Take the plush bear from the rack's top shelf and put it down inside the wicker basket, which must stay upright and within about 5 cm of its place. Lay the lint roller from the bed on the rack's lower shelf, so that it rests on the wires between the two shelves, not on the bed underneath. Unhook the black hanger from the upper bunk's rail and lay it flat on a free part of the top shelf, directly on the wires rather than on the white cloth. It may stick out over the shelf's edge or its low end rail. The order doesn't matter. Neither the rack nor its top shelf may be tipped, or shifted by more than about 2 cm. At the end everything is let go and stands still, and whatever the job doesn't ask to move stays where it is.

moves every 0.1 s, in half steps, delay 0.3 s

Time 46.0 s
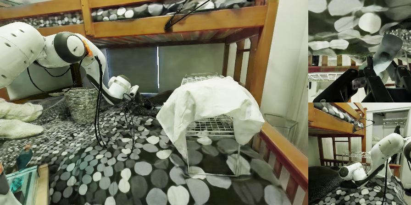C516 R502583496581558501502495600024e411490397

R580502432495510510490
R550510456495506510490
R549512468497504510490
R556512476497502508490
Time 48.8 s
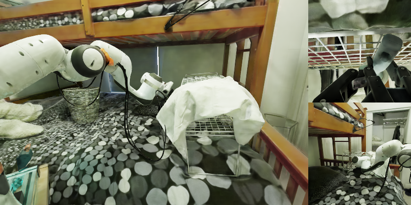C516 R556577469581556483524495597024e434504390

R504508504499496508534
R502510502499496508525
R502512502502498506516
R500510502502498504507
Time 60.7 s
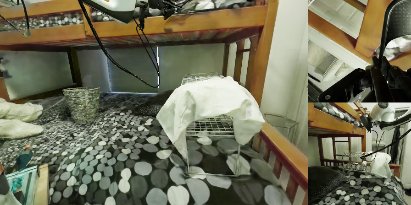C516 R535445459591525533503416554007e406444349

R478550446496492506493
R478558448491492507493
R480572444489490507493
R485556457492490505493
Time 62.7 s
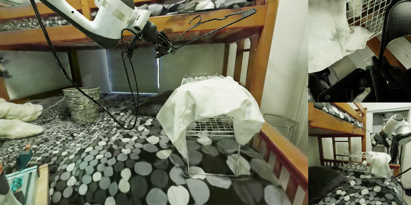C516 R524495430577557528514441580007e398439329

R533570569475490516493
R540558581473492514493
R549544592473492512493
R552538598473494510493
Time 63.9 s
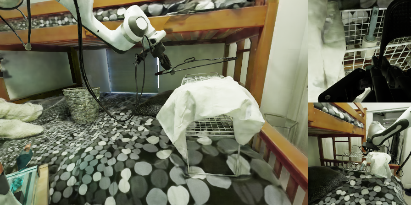C516 R525522454554583514513476596007e410450360

R556528583481496507493
R554524576486498505493
R551528564490498501493
R548528552492500499493
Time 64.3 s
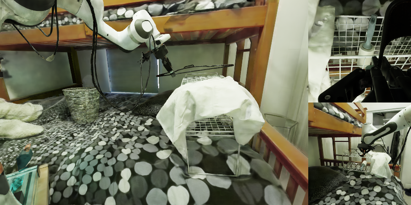C516 R528526464548588506510487599007e416459371

R543528539
R540522531496500498493
R534518527
R530514520
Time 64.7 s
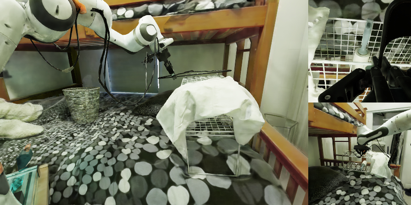C516 R530531471544590501509494599007e421469379

R529514516
R525514512
R525514510
R523510510
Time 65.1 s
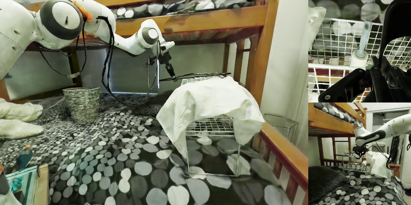C516 R531534473544590500508496600007e424474382

R523504510
R525500510
R525500510
R525500510
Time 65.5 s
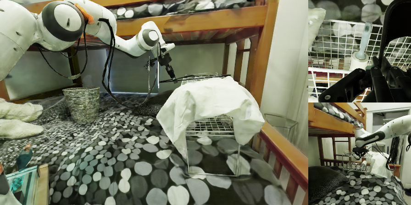C516 R532537474544590499508497600007e424476383

R521500510
R517500509
R509498509
R504498506
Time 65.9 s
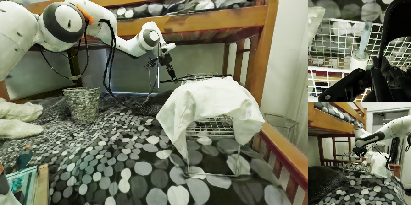C516 R533537474544590499508497600007e425476383

R500498504
hold
hold
hold
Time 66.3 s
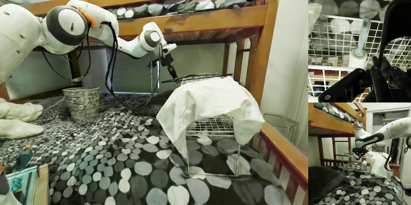C516 R535537475545589500508496600007e426478384

hold
R498500498500502502523
R498500498500500502523
R498500498500500502522
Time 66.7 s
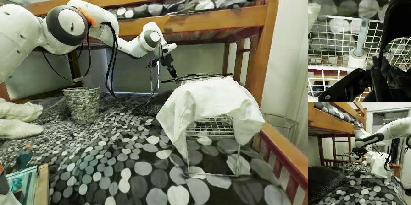C516 R535537475545589500509495600007e426479384

R498500498500500502513
hold
hold
hold
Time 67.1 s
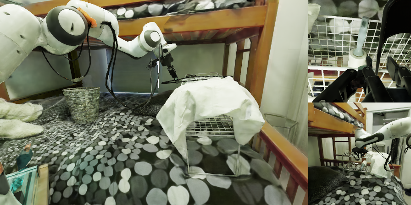C516 R535537475545589500509495599028e426479384

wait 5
R486476495
R474454496
R457422487498500500540
R442398475498500500540
R433390463496500500540
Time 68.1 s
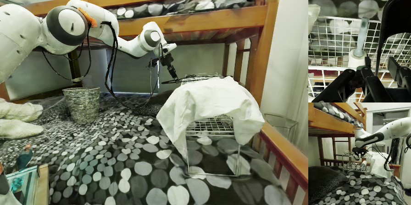C516 R535537475545589501509495599030e426478384

R430396448496500498540
R440420445494500498532
R450444446494500498523
R465476455494502498514
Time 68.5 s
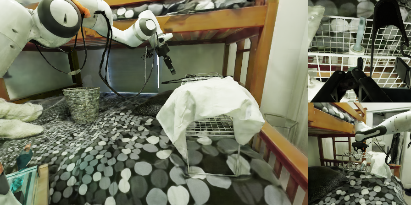C516 R528522475544590502509493599056e422472381

R479496466494502498500
R488508473494502498500
R494512479494502498500
R497508482496502496500
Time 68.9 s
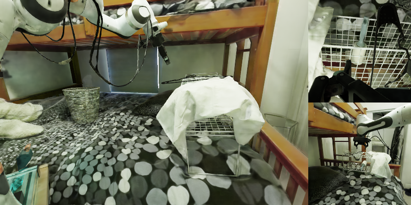C516 R522511471544590502508493599084e418463376

R497504484496502496500
R497502488
R499500492
hold
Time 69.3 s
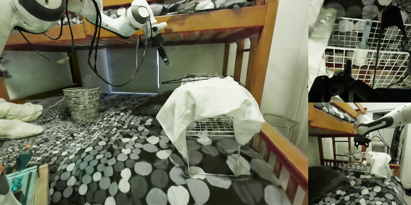C516 R521512469543590501508495600084e417462375

hold
R504500502
R504500502
R502500504
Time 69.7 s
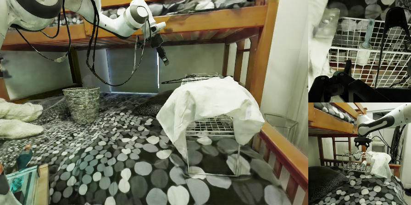C516 R520512467544590500509496600084e415461374

hold
hold
hold
hold
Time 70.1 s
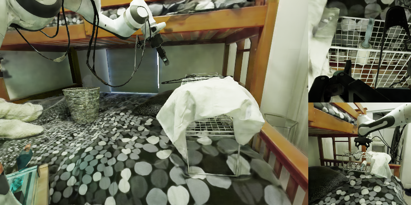C516 R520512467545589500509495599084e415460373

hold
hold
hold
hold
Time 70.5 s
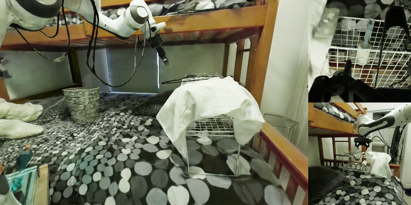C516 R520512467545589500509495599084e415460373

hold
hold
hold
hold
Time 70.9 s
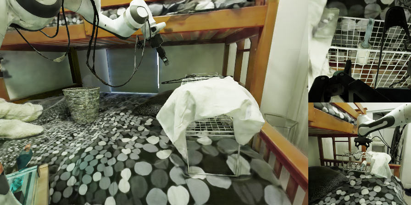C516 R520512467545589500509495599084e415460373

hold
hold
hold
hold
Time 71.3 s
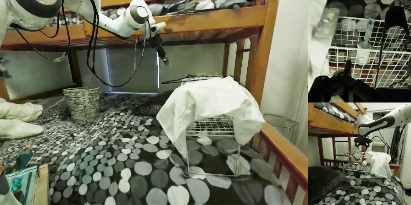C516 R520512467545589500509495599084e415460373

done
